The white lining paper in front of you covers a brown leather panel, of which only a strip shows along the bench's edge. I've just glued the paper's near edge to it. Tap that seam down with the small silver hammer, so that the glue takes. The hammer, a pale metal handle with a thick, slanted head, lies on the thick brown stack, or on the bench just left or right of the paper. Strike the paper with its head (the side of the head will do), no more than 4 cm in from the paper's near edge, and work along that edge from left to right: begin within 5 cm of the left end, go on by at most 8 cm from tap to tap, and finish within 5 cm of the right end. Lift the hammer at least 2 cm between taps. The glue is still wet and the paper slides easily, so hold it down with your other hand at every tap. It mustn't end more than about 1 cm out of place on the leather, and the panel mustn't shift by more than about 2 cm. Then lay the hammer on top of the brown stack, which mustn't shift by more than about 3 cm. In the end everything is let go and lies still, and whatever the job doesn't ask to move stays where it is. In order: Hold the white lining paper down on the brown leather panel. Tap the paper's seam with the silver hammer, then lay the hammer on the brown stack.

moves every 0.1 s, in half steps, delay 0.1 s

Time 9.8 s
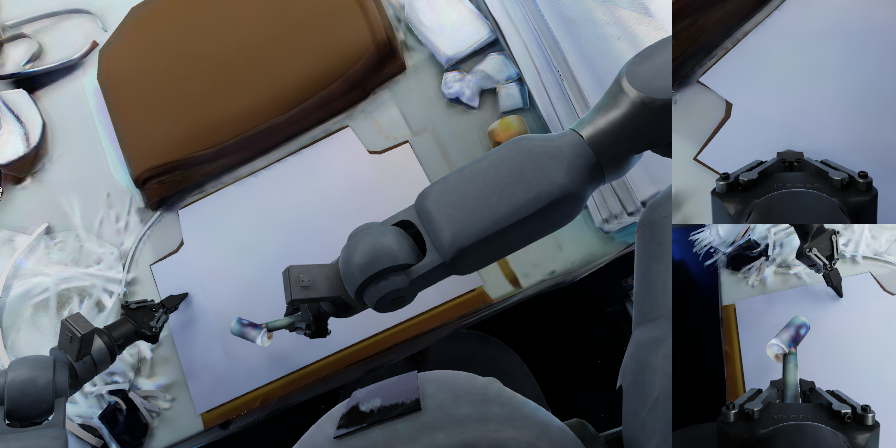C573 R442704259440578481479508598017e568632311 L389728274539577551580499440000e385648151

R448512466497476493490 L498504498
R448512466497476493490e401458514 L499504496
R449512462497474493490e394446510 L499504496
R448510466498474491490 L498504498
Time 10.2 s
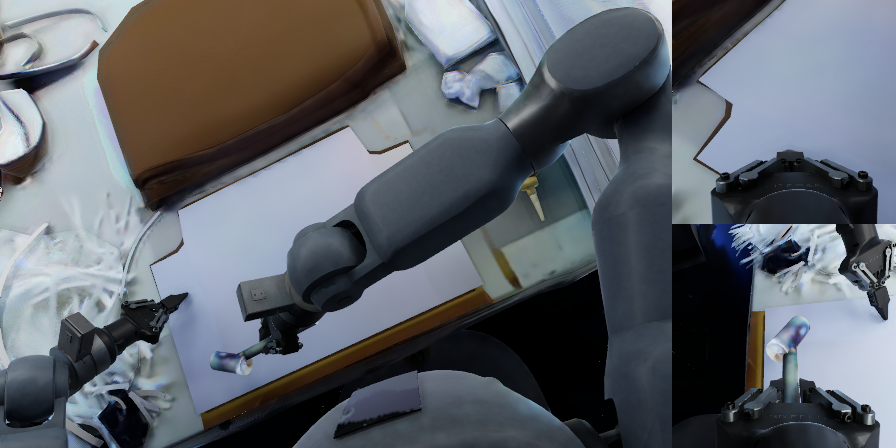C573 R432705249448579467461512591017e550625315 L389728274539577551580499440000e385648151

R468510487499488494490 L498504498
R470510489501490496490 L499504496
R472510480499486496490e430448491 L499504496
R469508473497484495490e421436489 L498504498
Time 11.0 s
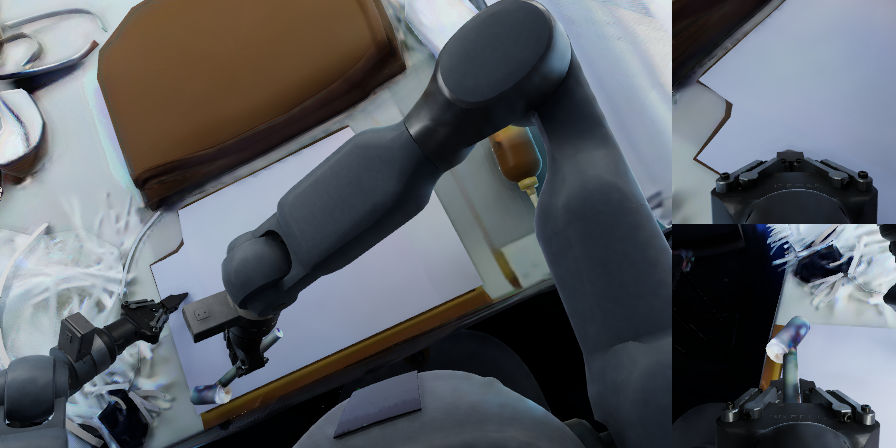C573 R422707239459581457446517583017e526612313 L389728274539577551580499440000e385648151

R487506495 L498504498
R488506497 L499504496
R489504494 L499504496
R491504494e485494495 L498504498
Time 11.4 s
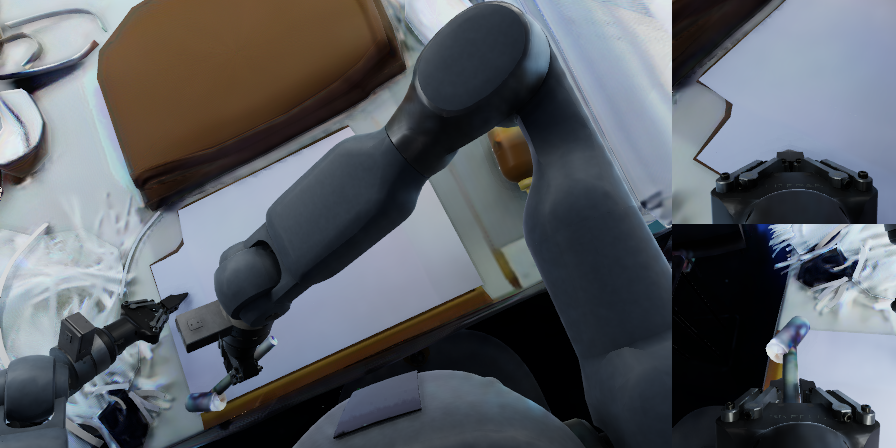C573 R420708236459581457446517583017e521610312 L389728274539577551580499440000e385648151

R489502496e489504496 L498504498
R490504498 L499504496
R492502500 L499504496
R496502501 L498504498
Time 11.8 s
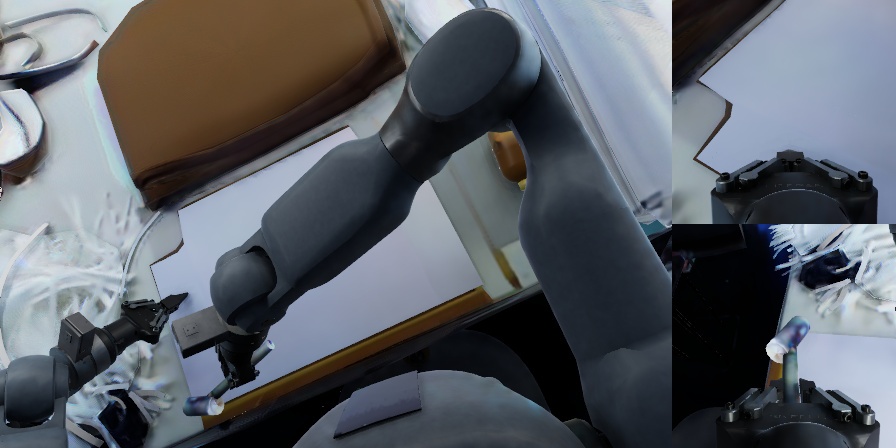C573 R418709235460581457446517583017e520611311 L389728274539577551580499440000e385648151

R495500503 L498504498
R495500503 L499504496
R495500503 L499504496
R497502503 L498504498
L498504498
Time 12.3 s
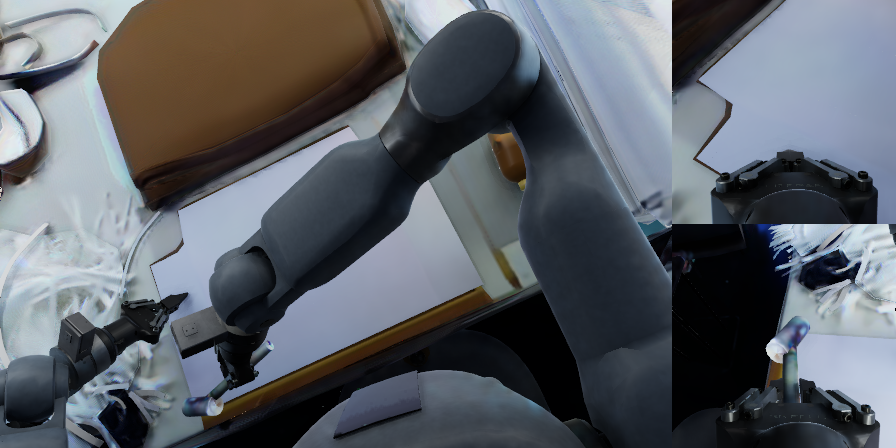C573 R418709235460581457446517583017e520612311 L389728274539577551580499440000e385648151

L499504496
L499504496
L498504498
L498504498
L499504496
L499504496
R500512502 L499506496
R500524502 L499508496
R502548500 L499508496
R502566498 L499508496
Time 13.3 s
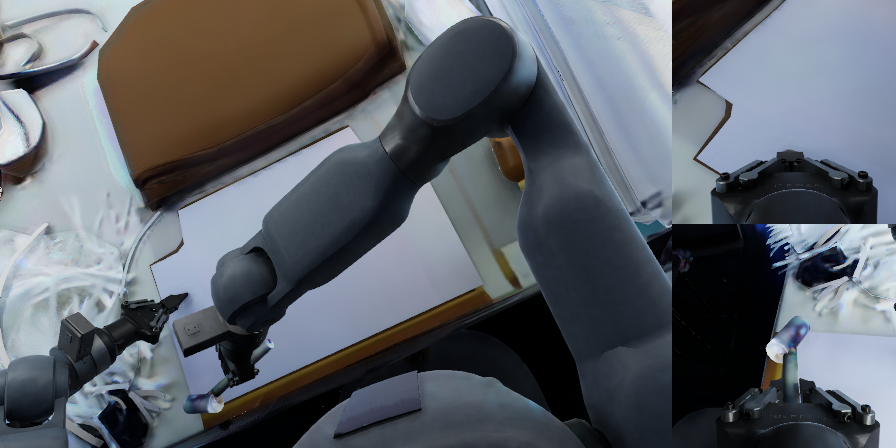C573 R417712236459581458446516583017e520615311 L389728274539577551580499440000e385648151

R514518503 L499506496
R521460507 L499506496
R519446506 L499508496
R537468510502498498490e522446511 L499508496
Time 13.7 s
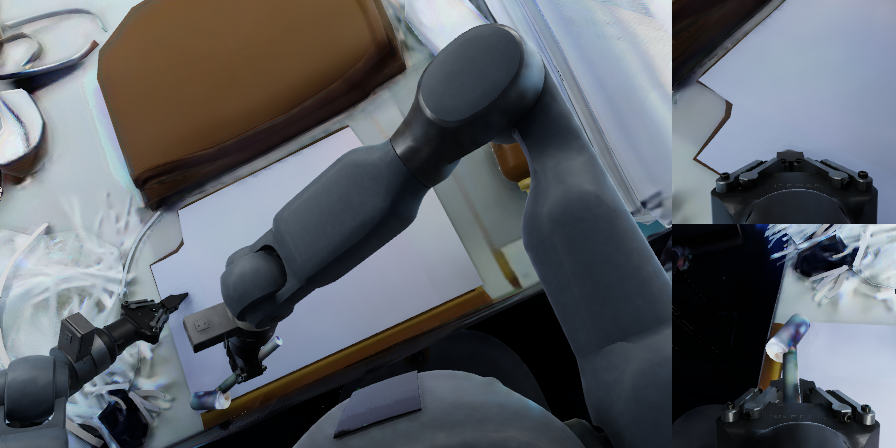C573 R420713237459581458447517583017e523618312 L389728274539577551580499440000e385648151

R564488518e534442511 L499506496
R574504528503500495490 L499506496
R573516524 L499508496
R551542511 L499508496
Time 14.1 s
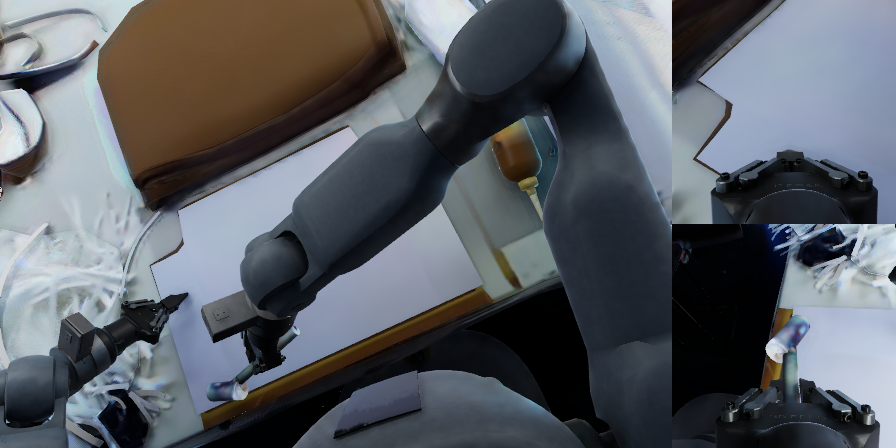C573 R430711241461582459447516583017e529610314 L389728274539577551580499440000e385649151

R529562506e502518500 L499506496
R522516503499502496490e504492501 L499506496
R525462509 L499508496
R519446508 L499508496
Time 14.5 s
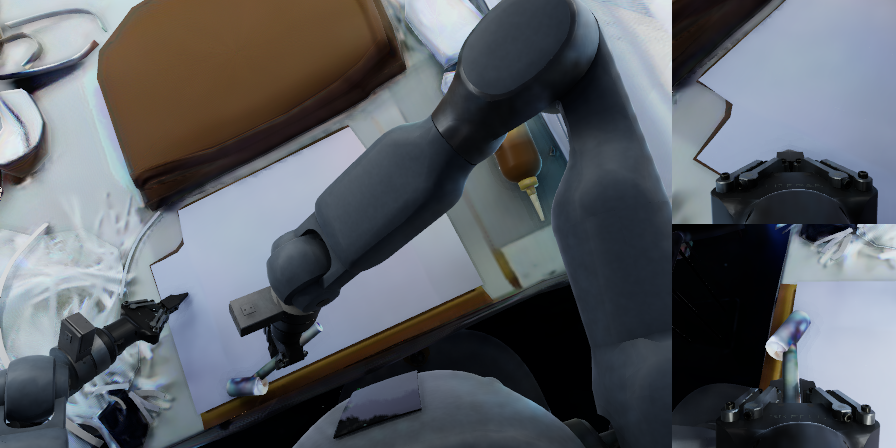C573 R436716243462583459448517584017e533609315 L389728274539577551580499440000e385649151

R537468510500500498490 L499506496
R562488517e540452502 L499506496
R572504526501500494490e545452501 L499508496
R573516524503500495490 L499508496
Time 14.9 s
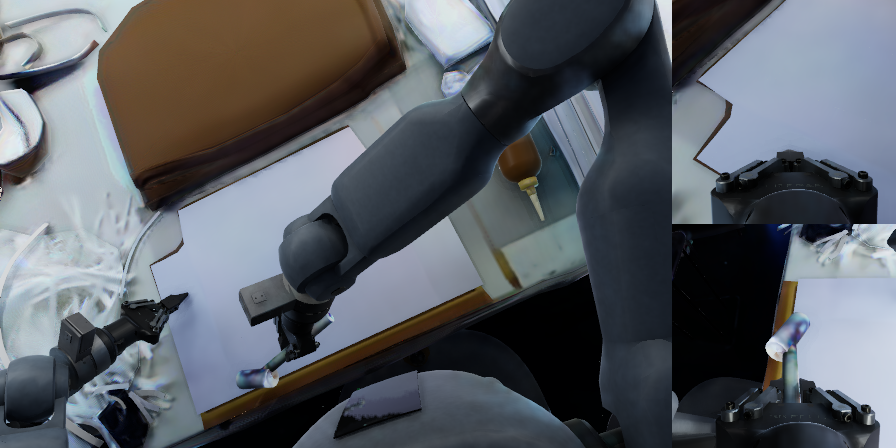C573 R444710247463584460449517584017e540602315 L389728274539577551580499440000e385649151

R550542513 L499506496
R530562504 L499506496
R522514503 L499508496
R523460509501502496490 L499508496
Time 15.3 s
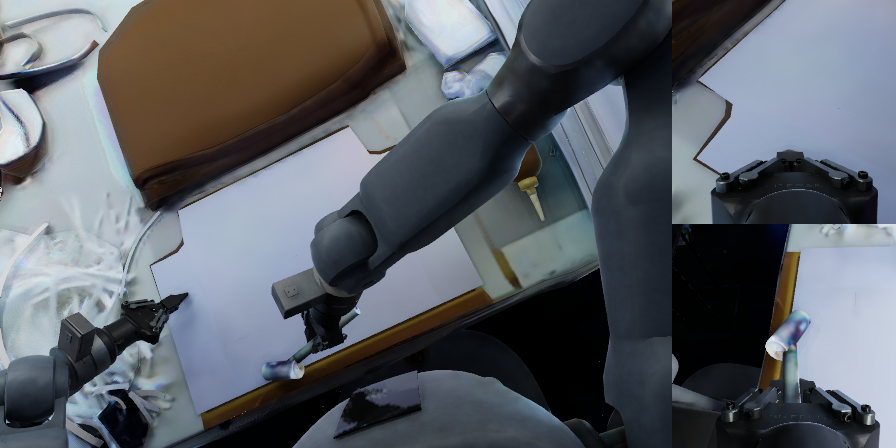C573 R452717250464585461449517584017e545601316 L389728274539577551580499440000e385649151

R519446508e518438492 L499506496
R535468509e524444491 L499506496
R561490519501500496490 L499508496
R574506526502502492490 L499508496
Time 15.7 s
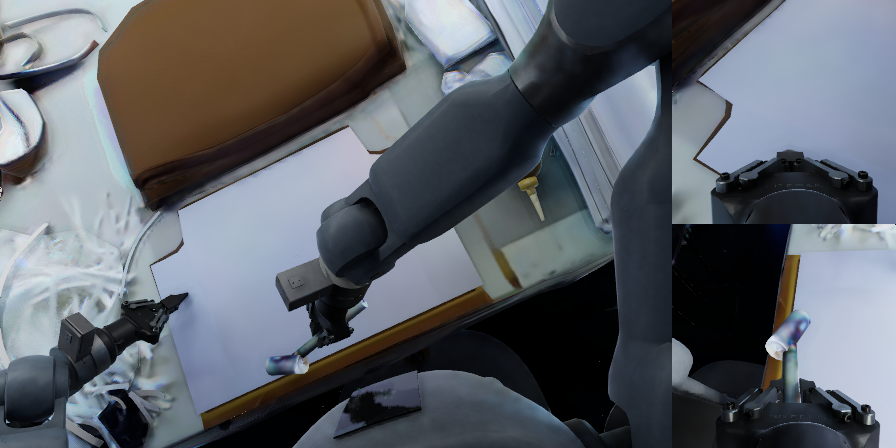C573 R458710253465586462450517585017e550593315 L389728274539577551580499440000e385649151

R571514523501500494490 L499506496
R550540513 L499506496
R528560504e491524506 L499508496
R522516503e498494498 L499508496
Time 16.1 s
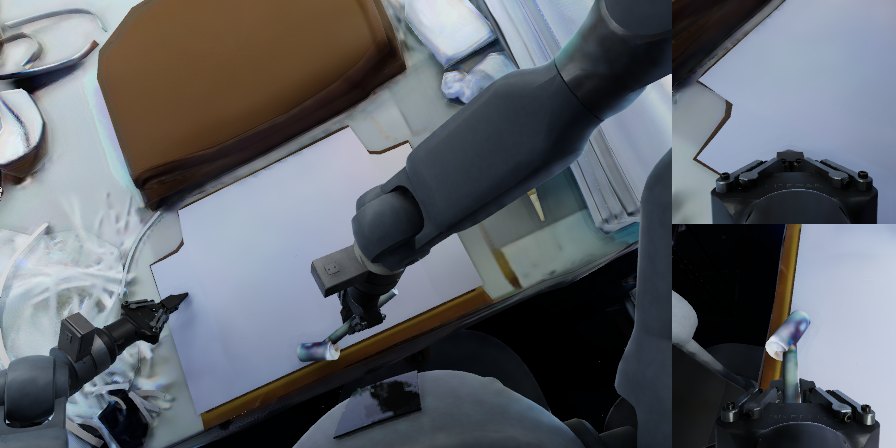C573 R468715257467587463450517585017e558590314 L389728274539577551580499440000e385649151

R525462509501502496490 L499506496
R519446508 L499506496
R537468508500500498490 L499508496
R560488517501500496490 L499508496
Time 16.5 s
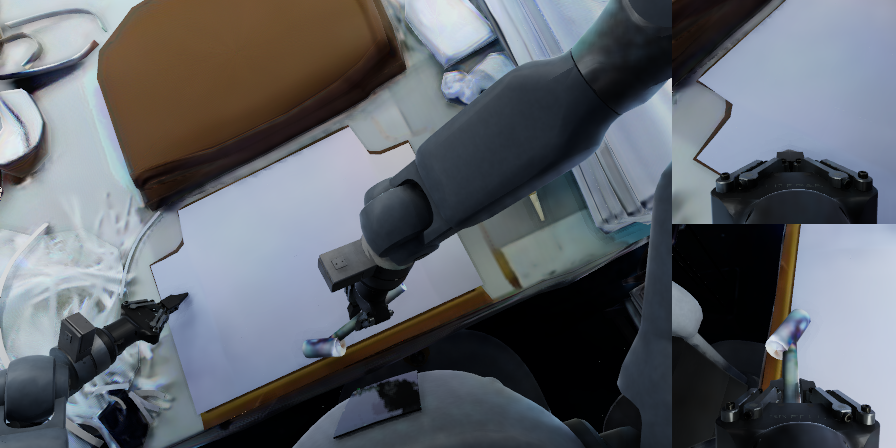C573 R472711259468587464451517585017e561586312 L389728274539577551580499440000e385649151

R571506523501502494490 L499506496
R567514522 L499506496
R548540512 L499508496
R528560504498502498490e491532512 L499508496
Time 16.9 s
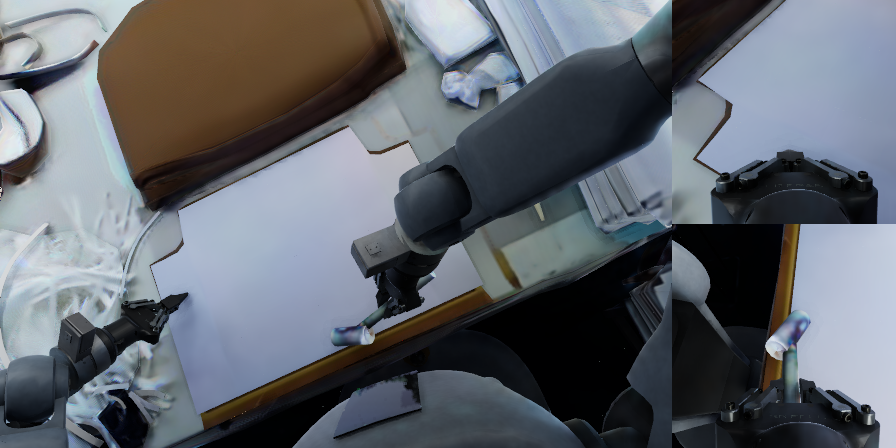C573 R484712264470589465451517586017e570583309 L389728274539577551580499440000e385649151

R522514503e504502499 L499506496
R527460508501500496490 L499506496
R519448508 L499508496
R537470508501502496490 L499508496
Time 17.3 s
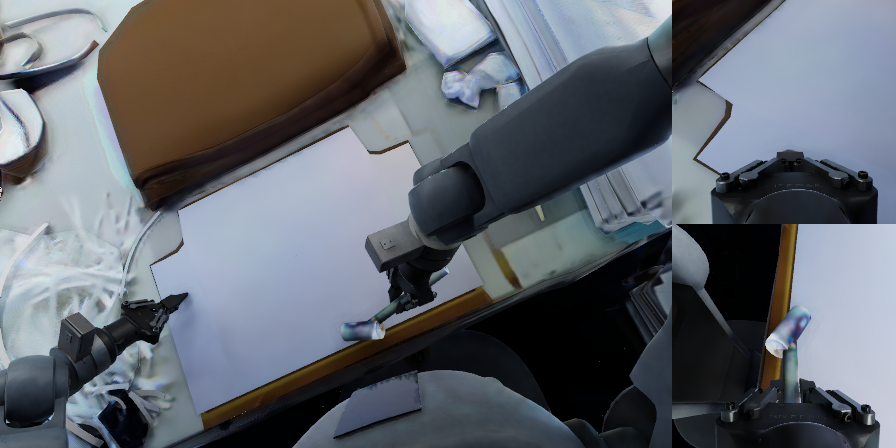C573 R488712266471589465452518586017e574582308 L389728274539577551580499440000e385649151

R560488517 L499506496
R571504523499502494490 L499506496
R567514522 L499508496
R544540515 L499508496
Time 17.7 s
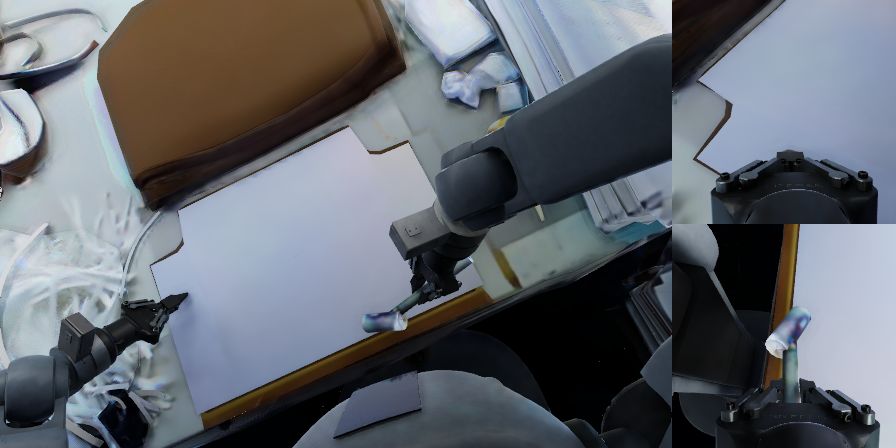C573 R499711269473590466453519586017e581578304 L389728274539577551580499440000e385649151

R524562511500502498490 L499506496
R522514503 L499506496
R525460505501502496490e547480469 L499508496
R517446506e551474464 L499508496
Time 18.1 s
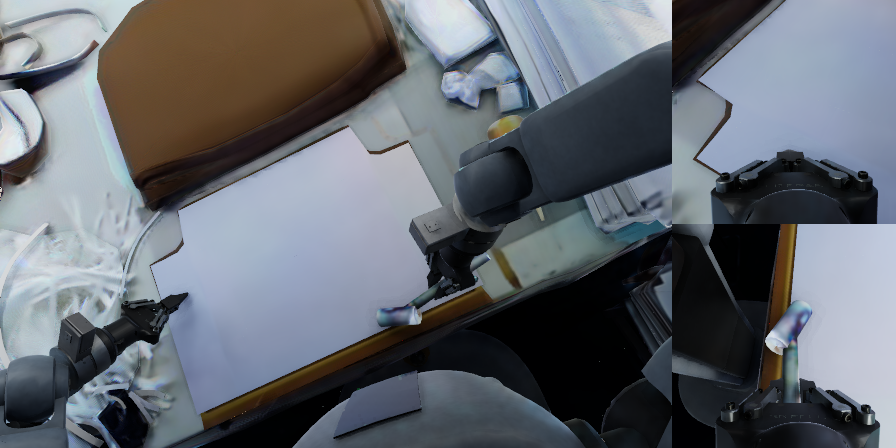C573 R505715272475591466454519586017e585580303 L389728274539577551580499440000e385649151

R533468509 L499506496
R558486516501500496490 L499506496
R569506523501504494490 L499508496
R564514524 L499508496
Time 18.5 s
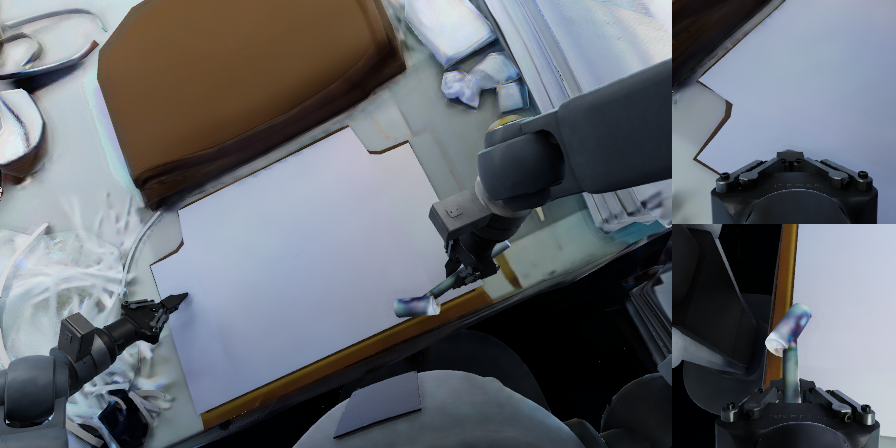C573 R513710275476592468454518587017e594576296 L389728274539577551580499440000e385649151

R546540514 L499506496
R523562509498502498490 L499506496
R520516502e517520497 L499508496
R523458505499502496490e548492459 L499508496
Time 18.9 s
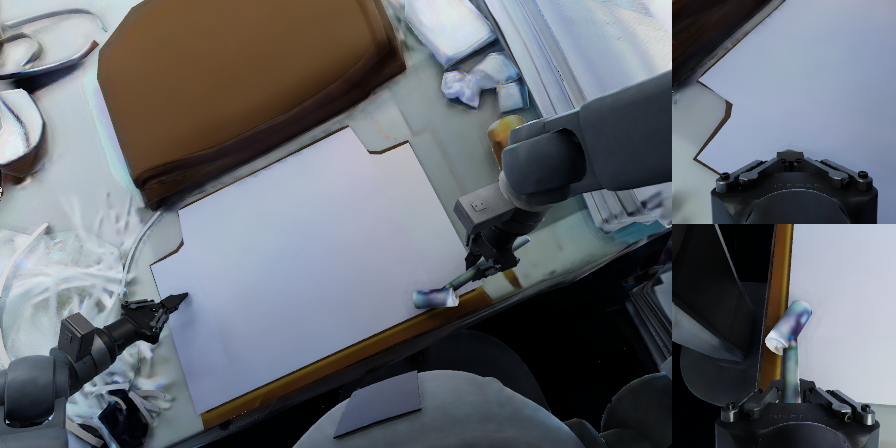C573 R521717278477592468455519587017e598578294 L389728274539577551580499440000e385649151

R513446507 L499506496
R531470509 L499506496
R558488515501500496490 L499508496
R566504524 L499508496
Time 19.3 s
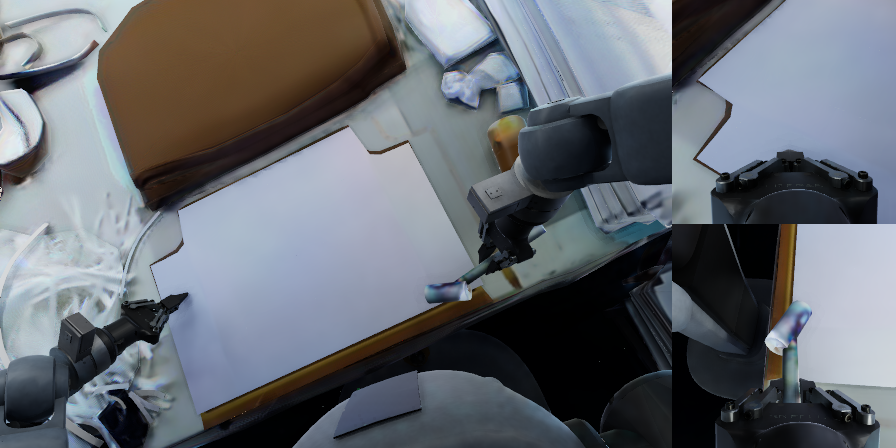C573 R527710281479592469455519587017e605577288 L389728274539577551580499440000e385649151

R564514528501504496490 L499506496
R546538516 L499506496
R521548507e505532513 L499508496
R511544498e501532516 L499508496
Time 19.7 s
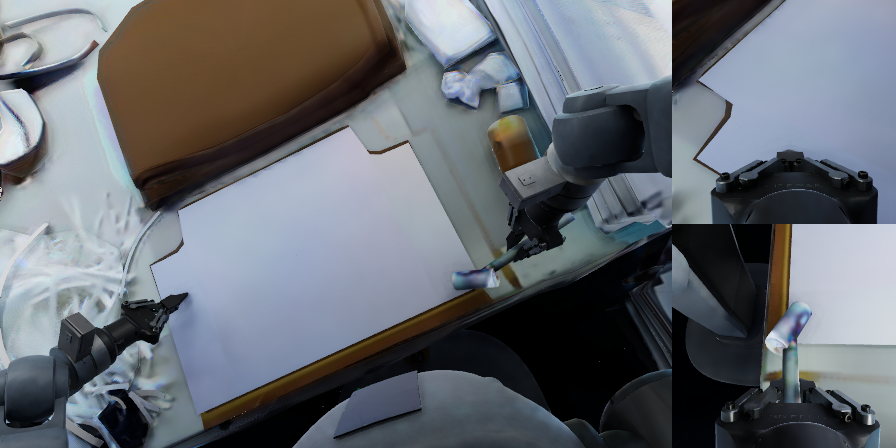C573 R537714285480593470457519588017e610578283 L389728274539577551580499440000e385649151

R505510497 L499506496
R502484498 L499506496
R500474498 L499508496
R499478494 L499508496
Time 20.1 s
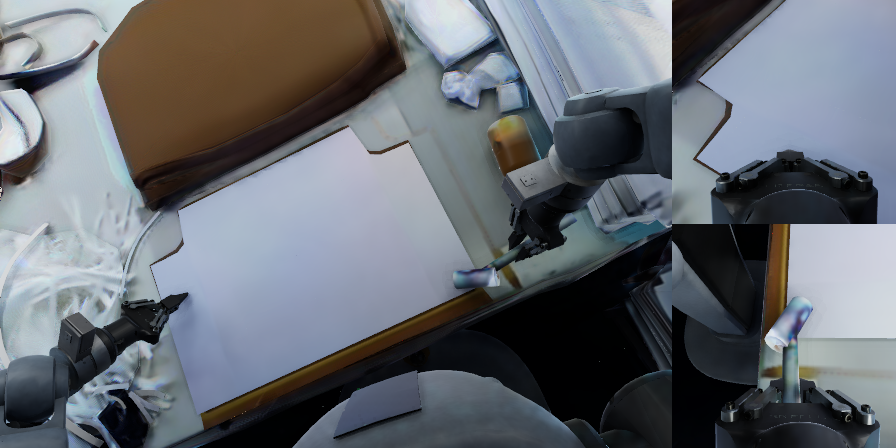C573 R538716286480593470457519588017e611580284 L389728274539577551580499440000e385649151

R500484492 L499506496
R500486492 L499506496
R502488492 L499508496
R502488492 L499508496
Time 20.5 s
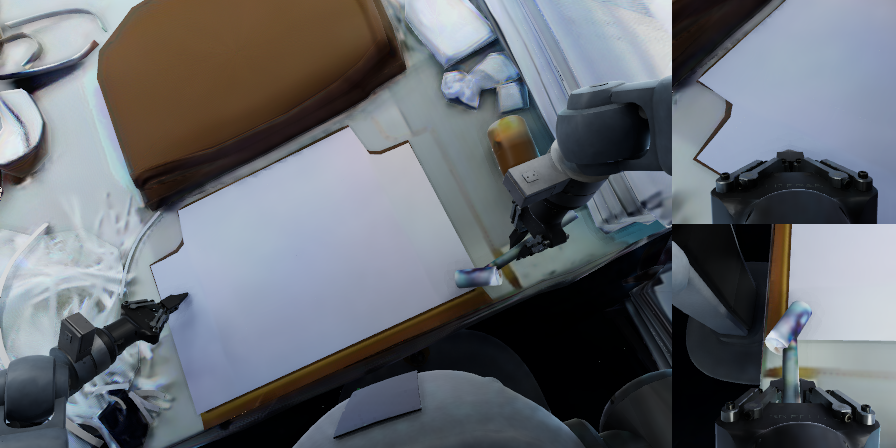C573 R538712286480593470457519588017e612579282 L389728274539577551580499440000e385649151

R500488492 L499506496
R500488492 L499506496
R500494492 L499508496
R500498492 L499508496
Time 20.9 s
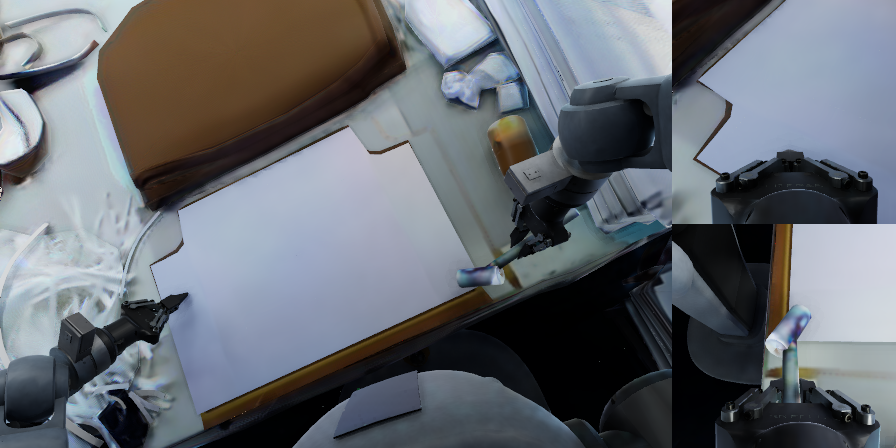C573 R538710286480593470457519588017e613578280 L389728274539577551580499440000e385649151

R500500492 L499506496
R500500492 L499506496
R502500492 L499508496
R501500494 L499508496
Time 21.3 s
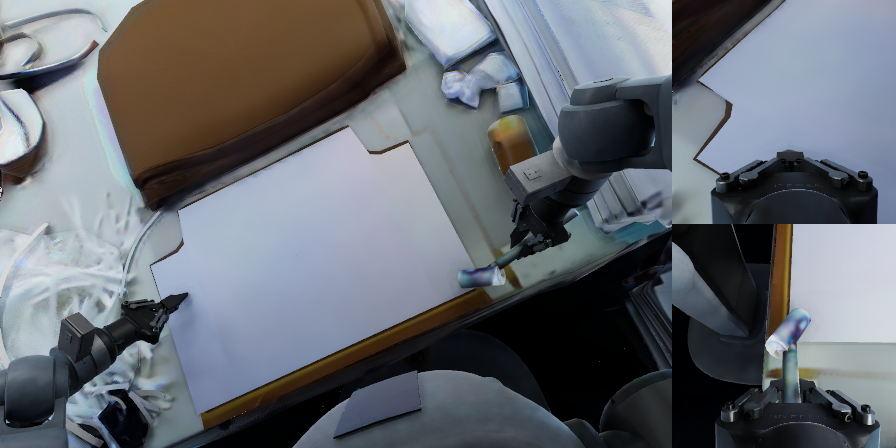C573 R538710286480593470457519588017e613578280 L389728274539577551580499440000e385649151

L499506496
L499506496
L499508496
L499508496
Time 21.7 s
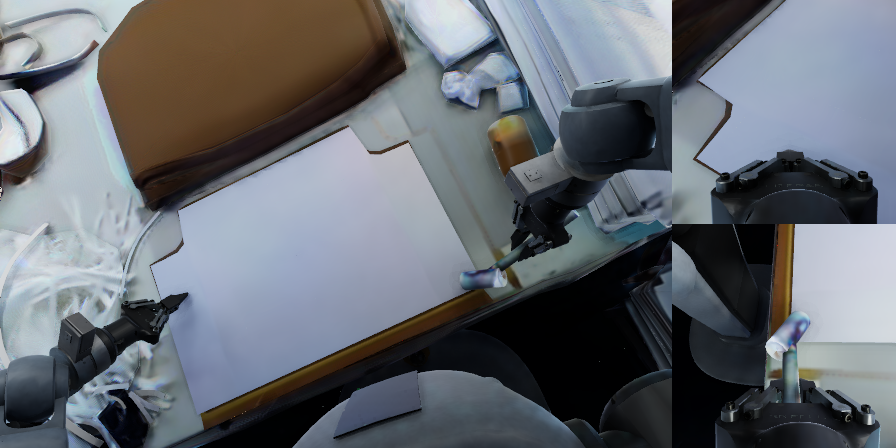C573 R538710285480593469457520588017e613578280 L389728274539577551580499440000e385649151

L499506496
L499506496
L499508496
R466476489 L499508496
R433450479500498502490 L499506496
